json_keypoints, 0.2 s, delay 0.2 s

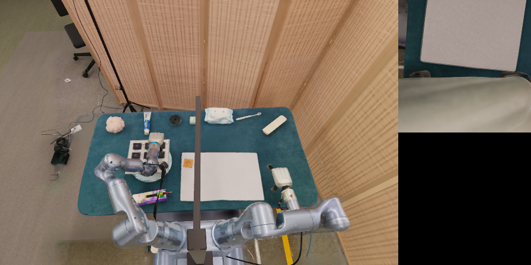R 287 -392 142, 23 38 -90, 95 9 29, 103, tips -24 69 138, -34 157 144, -32 80 87, -47 77 77, -62 78 66. L 509 203 135, 1 -18 -98, 100 -4 1, 49, tips 1 86 125, 17 130 143, 24 77 98, 36 78 78, 52 78 69. Camera -129 -8 1287, 53 -1 -85, -3 -100 -1
{"right": {"points": [258.9, -437.9, 249.5, 228.5, -398.2, 124.3, 345.7, -386.7, 159.9], "thumb": [-24.3, 69.1, 137.6], "index": [-33.7, 157.3, 143.8], "middle": [-32.1, 80.1, 87.3], "ring": [-46.8, 77.1, 77.1], "little": [-61.7, 78.0, 66.5]}, "left": {"points": [508.2, 224.5, 253.5, 543.2, 201.8, 135.8, 474.5, 204.3, 134.9], "thumb": [0.6, 86.3, 125.4], "index": [17.3, 130.0, 143.3], "middle": [24.3, 76.8, 98.1], "ring": [36.2, 77.7, 78.4], "little": [52.0, 77.9, 69.4]}}

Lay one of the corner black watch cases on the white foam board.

{"right": {"index": [-33.6, 157.4, 143.8]}, "left": {"points": [522.0, 232.8, 249.0, 560.3, 209.7, 131.4, 484.6, 213.1, 130.5], "thumb": [0.6, 86.8, 124.9], "index": [17.3, 129.2, 143.2]}}
